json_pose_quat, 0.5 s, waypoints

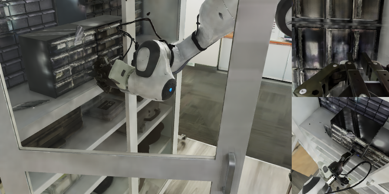R 850 150 44, 99 -8 -8, -8 -1 -100, 21. Camera 166 807 412, 50 -74 -45, -83 -56 0
{"arm": {"position": [0.850, 0.150, 0.044], "rotation": [0.456, -0.502, 0.536, -0.503], "gripper": 0.021}}

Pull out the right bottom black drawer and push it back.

{"arm": {"position": [0.848, 0.142, 0.045], "rotation": [0.463, -0.506, 0.536, -0.493], "gripper": 0.020}}
